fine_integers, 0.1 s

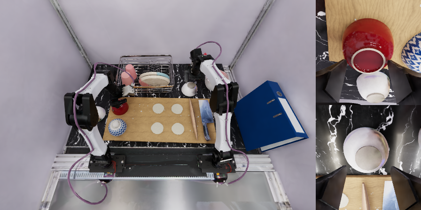R 512 -216 105, 41 -3 -91, -1 -100 3, 77. L 355 278 88, 4 -24 -97, -98 -18 1, 73. Camera -121 11 854, 51 1 -86, 0 -100 -1
51173,-21626,10503,30399,-125,6592,7688,35541,27786,8846,22743,-19022,2746,7303

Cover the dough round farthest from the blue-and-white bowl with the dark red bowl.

51510,-21661,10362,30762,174,6363,7733,35490,27789,8579,22735,-19001,2698,7232
